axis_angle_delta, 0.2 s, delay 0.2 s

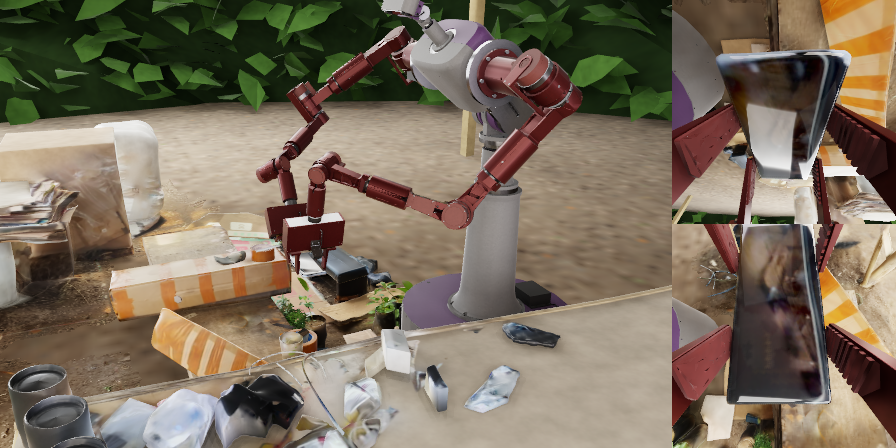R 495 -10 311, 0 60 -80, 100 1 0, 73. L 493 69 315, 0 -24 -97, 100 1 0, 70. Camera 997 1680 1058, -32 -88 -34, -94 34 0

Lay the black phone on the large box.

right rotation: 0.04 -0.48 0.87 0.1; gripper: 6.4
left position: 0.0 -0.1 0.1; rotation: -0.80 -0.15 -0.58 0.1; gripper: 9.2
